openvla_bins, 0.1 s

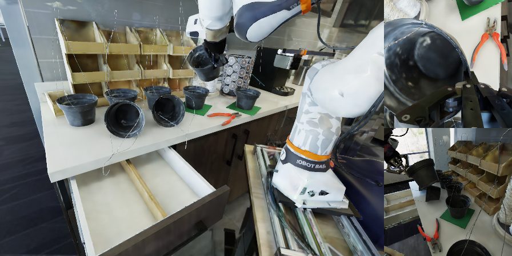R 91 -247 734, 12 32 94, 56 76 -33, 2. Camera 396, 9 -88 -47

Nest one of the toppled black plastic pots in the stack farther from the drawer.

145 129 144 130 139 145 0
